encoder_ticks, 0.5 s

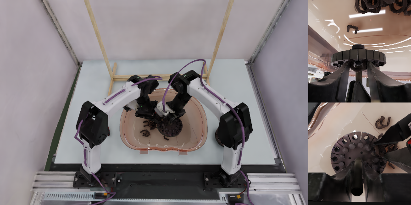R joints 33 109 97 -84 -40 -100, 240 -49 163, -41 50 -76, 76 65 2, 15. L joints -37 115 97 -74 16 -111, 264 9 132, -17 -21 -96, 96 -27 -11, 30. Camera -160 -7 976, 52 3 -85, 1 -100 -4
2422,3288,3154,1092,1594,912,15,1623,3353,3155,1208,2236,781,30

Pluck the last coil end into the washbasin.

2423,3302,3155,1082,1613,915,0,1626,3333,3188,1226,2297,784,0
